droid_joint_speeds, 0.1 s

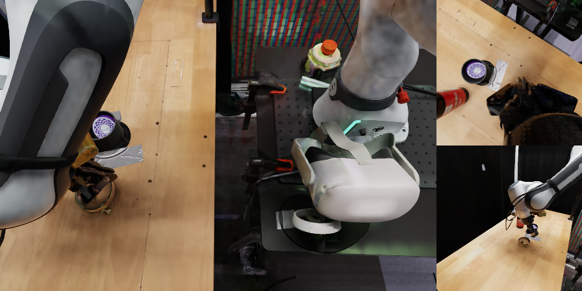R joints 26 34 -1 -99 -5 110 -11, 513 216 93, -32 -26 -91, -62 79 -1, 9. Camera 274 405 621, 3 -46 -89, -100 -7 0

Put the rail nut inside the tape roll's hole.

[0.04, 0.28, 0.00, 0.43, -0.09, -0.12, -0.11, 1.00]
